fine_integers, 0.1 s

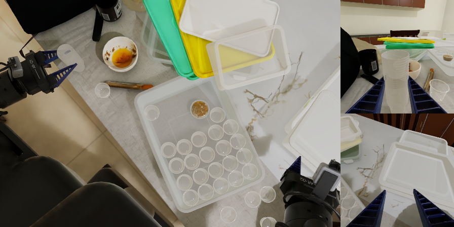R 430 -252 176, 76 21 -61, 33 -94 9, 55. L 229 396 90, 94 -35 5, -35 -94 0, 42. Camera 204 -4 965, 11 10 -99, 68 -74 0
43000,-25201,17640,-27150,-5213,-13479,5538,22894,39558,9012,19697,-3520,20776,4175

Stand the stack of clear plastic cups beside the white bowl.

42994,-25199,17634,-27143,-5229,-13487,5546,22913,39468,8613,19705,-3519,20745,4034
